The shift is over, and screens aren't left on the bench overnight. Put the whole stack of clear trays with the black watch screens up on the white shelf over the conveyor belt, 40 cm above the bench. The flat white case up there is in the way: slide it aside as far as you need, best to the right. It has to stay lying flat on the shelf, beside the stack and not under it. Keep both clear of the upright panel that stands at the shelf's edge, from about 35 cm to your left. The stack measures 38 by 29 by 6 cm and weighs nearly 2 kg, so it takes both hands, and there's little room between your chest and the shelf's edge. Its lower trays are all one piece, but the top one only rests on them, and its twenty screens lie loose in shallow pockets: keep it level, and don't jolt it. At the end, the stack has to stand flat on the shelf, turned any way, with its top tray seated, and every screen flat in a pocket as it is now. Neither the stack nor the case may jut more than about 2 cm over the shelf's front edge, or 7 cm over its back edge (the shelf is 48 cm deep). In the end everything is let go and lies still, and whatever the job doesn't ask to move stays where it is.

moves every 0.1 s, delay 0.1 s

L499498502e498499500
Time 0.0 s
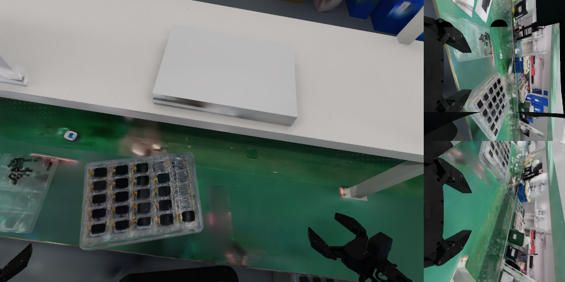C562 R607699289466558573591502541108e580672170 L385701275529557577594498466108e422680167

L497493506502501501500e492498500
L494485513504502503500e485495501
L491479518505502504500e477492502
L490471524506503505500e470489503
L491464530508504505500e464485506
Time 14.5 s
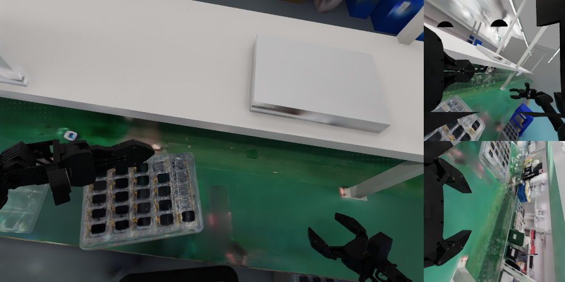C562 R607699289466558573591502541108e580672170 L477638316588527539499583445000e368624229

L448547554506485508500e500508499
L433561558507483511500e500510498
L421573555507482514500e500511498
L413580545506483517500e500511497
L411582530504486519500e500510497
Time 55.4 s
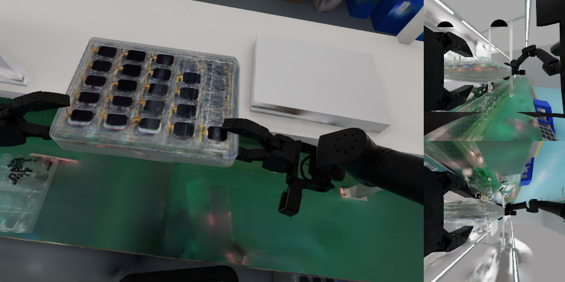C562 R514624320405500531500400500089e602567252 L441623329595500530500600500088e379640248

R497500486 L501501486
R497500486 L500501485
R497500485 L500501485e493503485
R497499486 L500501486e494503486
R497499486e507500488 L501500485
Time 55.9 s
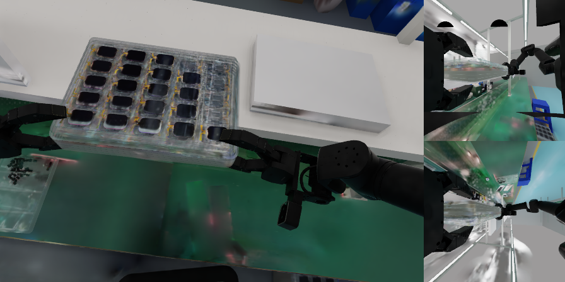C562 R512624313405500531500400500089e604565247 L441624322595500530500600500088e374640240

R496500486e507500488 L500500485
R497498486 L501502485
R497499485 L501502486
R497500486 L500501486
R496500486 L500501486
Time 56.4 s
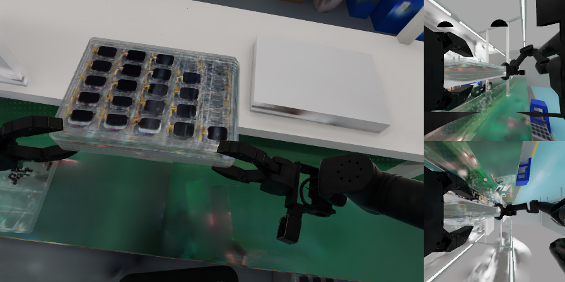C562 R511624307405500531500400500089e606564242 L441623315595500530500600500088e371638232

R497499486 L500501486
R497499485 L501502486
R497499486 L501502486
R497500486 L501501485
R497500486e504500489 L500501485
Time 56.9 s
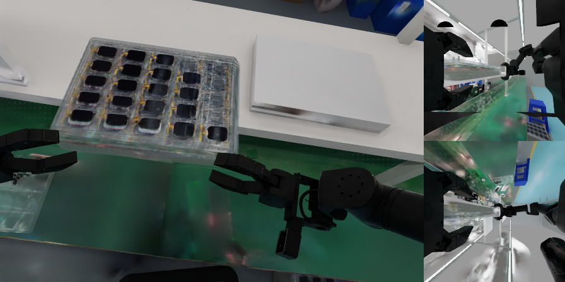C562 R509624300405500531500400500089e606563238 L441623308595500530501600500088e368633224

R496499485e505500488 L500502485
R496498486 L501502486
R498499491500500500460 L501502491500501500460
R500500497500500500460 L501502497500501500460
R500500500500500500460 L500501500500500500460
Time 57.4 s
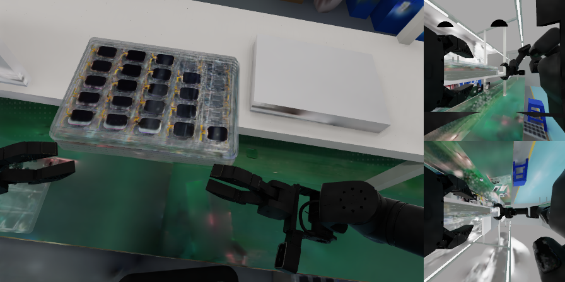C562 R508624294405500531500400500074e607562234 L442624302596500529500600500073e366625218

R500500500500500500460 L499500500500499500460
R500500500500500500460 L499500500500500500460
R500500500500500500460 L501501500500500501460
R500500500500500500472 L500498501500500500472
R500500500500500500486 L499499500500500500487
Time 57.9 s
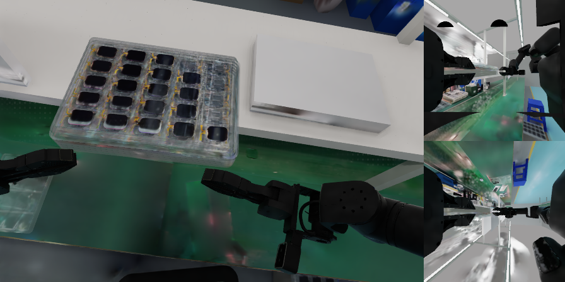C562 R508624294405500531500400500007e607562234 L442624302596500530500600500006e366625218

hold
hold
hold
R500500503 L501501503
R500500505 L501500506500499500500
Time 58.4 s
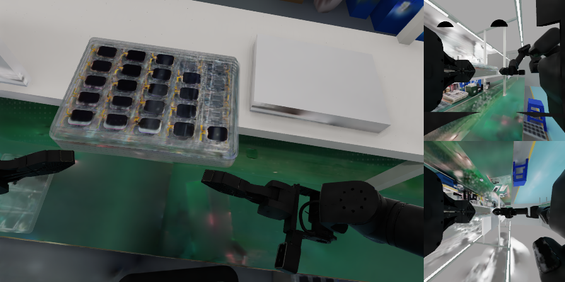C562 R508624294405500531500400500000e607562234 L442624302596500529500600500000e366626218

R500499507500501500500 L501498507
R500499507 L501498507
R501500507500501500500 L501498507500499500500
R501500507 L501498507e501503502
R500500506500501500500 L501498507501499499500
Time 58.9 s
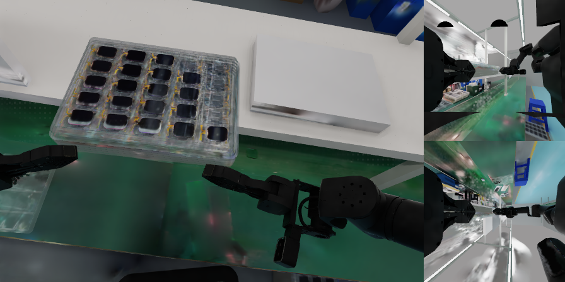C562 R509624298405500532500400500000e607563236 L442624305595501531500600499000e366629220

R500500506 L501499508501498499500
R500500507500501500500 L500499510
R501499508 L500500511
R501499508500502500500e505505500 L500499513500497500500
R501500510500503500500e505505500 L500499515499495500500
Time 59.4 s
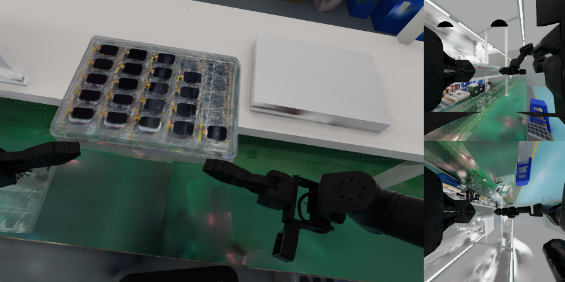C562 R509624301406501534499400500000e607563237 L443624308595500532500600501000e367631222

R501499514501504500500 L500500516499495500500
R502499516501505500500 L501501516500496500500
R503499518501505500500 L502501517500496500500
R503499519501505500500 L501500518500495500500
R503499520501505500500 L501500518500495500500
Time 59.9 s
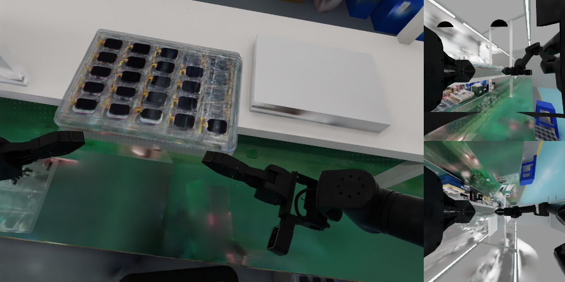C562 R509624306408500539500400500000e608565238 L444624314593500538500600500000e367632224

R504499520500506500500 L502500517500496500500
R504500520500506500500 L502500517500496500500
R504500519501505500500e505506504 L502500517500496500500
R504500519501505500500e505507504 L502500517500496500500
R504499520501505500500 L502500517500496500500
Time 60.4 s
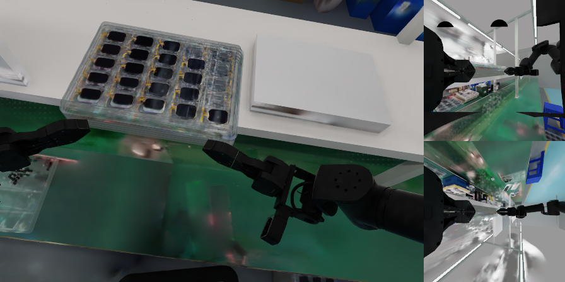C562 R509624313411500545500400500000e608566241 L444624322590500543500600500000e368635226

R504499520501505500500 L502500517500496500500
R504499520500505500500 L502500517500496500500
R504499520500505500500 L502500517500496500500
R504499520501505499500 L502501517500496500500
R505499520501506499500 L502501517500496500500
